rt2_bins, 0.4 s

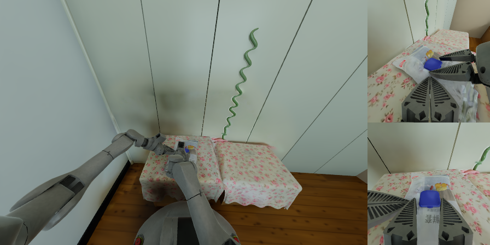R 571 20 42, 76 -11 -64, -16 -99 -1, 79. L 578 91 40, 27 -69 -67, -93 -37 0, 0. Base. Camera 42 25 655, 84 -1 -54, 0 -100 1

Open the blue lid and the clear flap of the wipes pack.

0 129 126 128 127 128 127 124 128 128 128 128 128 128 255 128 128 128
